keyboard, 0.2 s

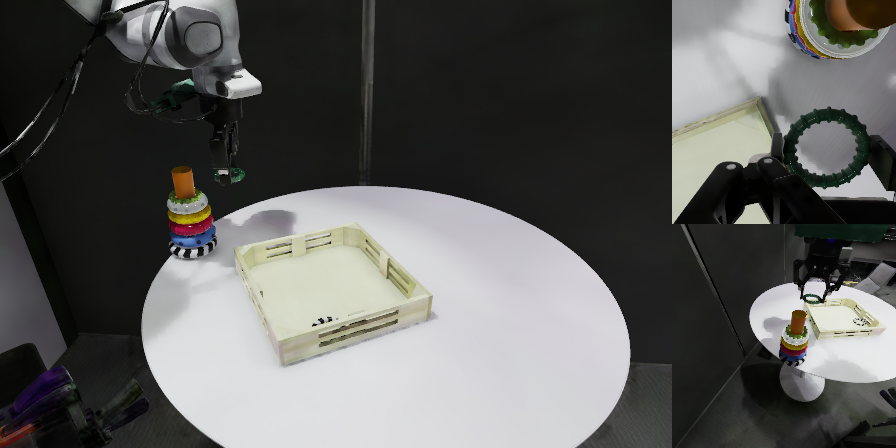R -217 333 835, -3 100 3, -3 -3 100, 65. Camera 522, 0 47 88, 100 0 0

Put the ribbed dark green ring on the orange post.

> a24 r6 w7 x22
